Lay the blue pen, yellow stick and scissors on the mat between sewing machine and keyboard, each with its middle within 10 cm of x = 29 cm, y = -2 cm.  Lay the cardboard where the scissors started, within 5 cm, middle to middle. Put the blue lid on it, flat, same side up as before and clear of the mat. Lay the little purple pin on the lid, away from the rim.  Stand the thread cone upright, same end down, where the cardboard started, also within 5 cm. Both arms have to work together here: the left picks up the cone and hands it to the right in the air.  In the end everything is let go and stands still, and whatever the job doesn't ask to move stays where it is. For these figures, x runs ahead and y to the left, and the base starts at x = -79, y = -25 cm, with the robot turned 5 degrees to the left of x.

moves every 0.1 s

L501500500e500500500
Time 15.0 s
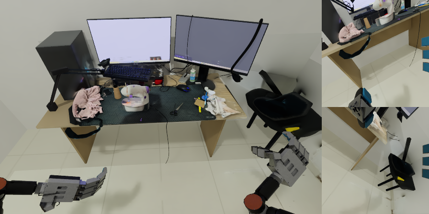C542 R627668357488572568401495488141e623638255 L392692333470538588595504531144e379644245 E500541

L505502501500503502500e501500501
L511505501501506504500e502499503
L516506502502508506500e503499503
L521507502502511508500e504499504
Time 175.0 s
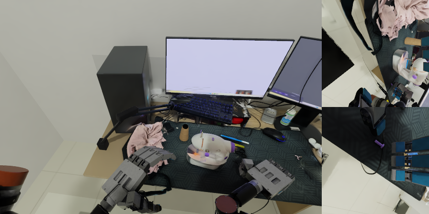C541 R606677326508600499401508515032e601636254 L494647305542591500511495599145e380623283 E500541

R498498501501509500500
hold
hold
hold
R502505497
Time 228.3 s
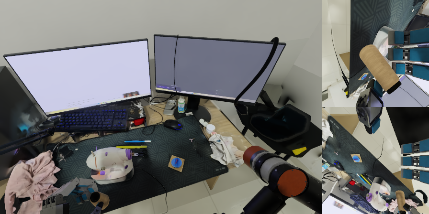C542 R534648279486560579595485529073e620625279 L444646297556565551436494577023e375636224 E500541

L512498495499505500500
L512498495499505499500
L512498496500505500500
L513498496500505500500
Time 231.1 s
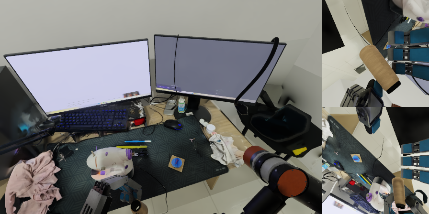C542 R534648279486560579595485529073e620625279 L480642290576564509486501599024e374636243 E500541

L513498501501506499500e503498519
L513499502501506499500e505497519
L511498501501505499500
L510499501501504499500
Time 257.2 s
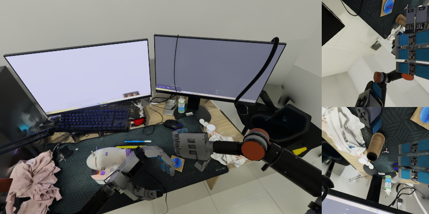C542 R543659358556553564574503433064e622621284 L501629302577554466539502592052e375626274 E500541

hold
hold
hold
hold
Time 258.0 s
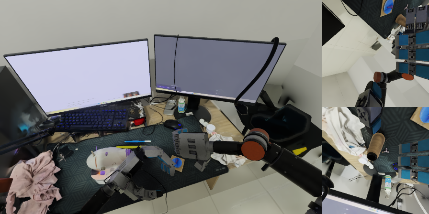C542 R543659358556553564574503433064e622621284 L501629302577554466539502592052e375626274 E500541

hold
hold
hold
hold
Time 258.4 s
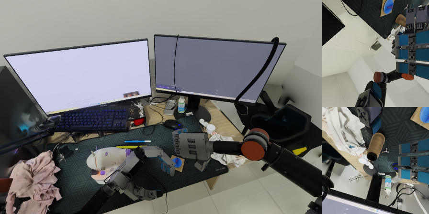C542 R543659358556553564574503433064e622621284 L501629302577554466539502592052e375626274 E500541

done
